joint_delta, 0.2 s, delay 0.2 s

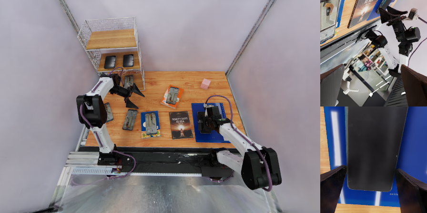R joints 10 64 28 -28 5 6, 216 -288 37, 46 -2 -89, 3 -100 4, 76. L joints 0 113 92 -76 56 -23, 324 157 188, -7 -84 -54, 49 -50 71, 84. Camera -114 11 864, 51 2 -86, 2 -100 -1

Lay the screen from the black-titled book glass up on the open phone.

R501496500496500500508 L500500500500500500501
